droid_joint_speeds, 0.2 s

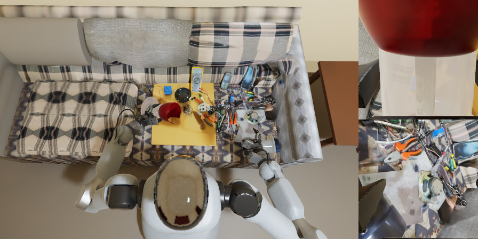R joints -125 38 53 118 -10 -6 -7, 347 -395 130, 79 11 -61, 59 -42 69, 98. L joints 71 -50 -18 -106 19 -14 30, 478 132 161, 64 -67 -38, -66 -23 -71, 90. Camera 16 -3 1389, 31 2 -95, 3 -100 -1

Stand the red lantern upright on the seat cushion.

[-0.54, 0.07, 0.43, 0.02, -0.36, 0.22, -0.04, 0.00, -0.02, 0.16, -0.06, -0.06, 0.30, 0.05, -0.01, 0.50]
